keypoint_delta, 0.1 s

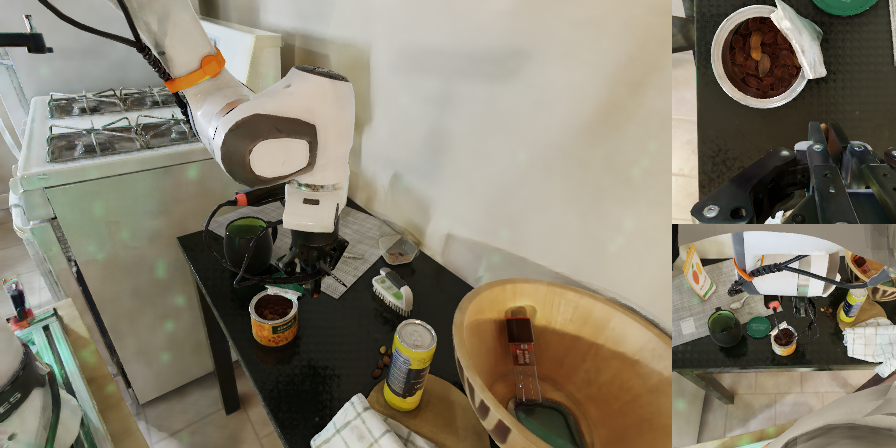R -22 422 451, -3 100 0, 77 2 64, 10. Camera 537, 2 54 84, 100 -5 0

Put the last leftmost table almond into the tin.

R457499503513501506498500493
